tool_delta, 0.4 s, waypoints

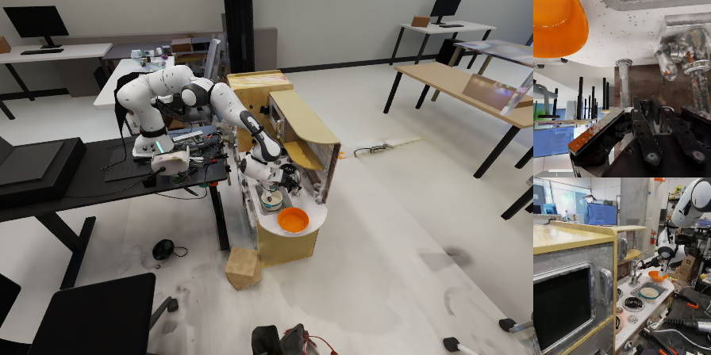R 169 875 899, 80 57 16, -20 0 98, 20. Camera 999, 0 67 74, 100 0 0

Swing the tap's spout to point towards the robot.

R530545455511504515481
